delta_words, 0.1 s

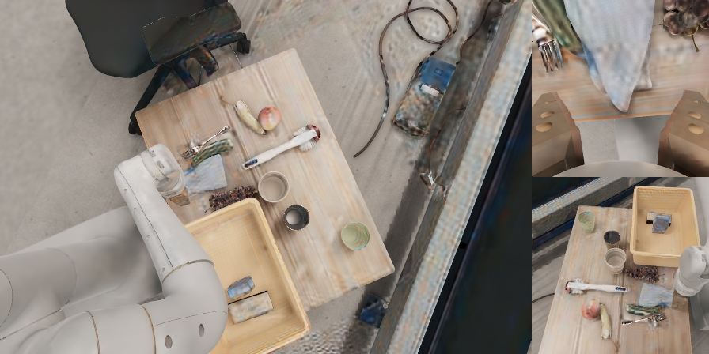R -244 1011 102, 0 100 0, 27 0 -96, 114. Camera 1085, 1 99 12, 100 -1 0

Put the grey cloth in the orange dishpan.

R right 2 down 14 tipaway 0 open 1
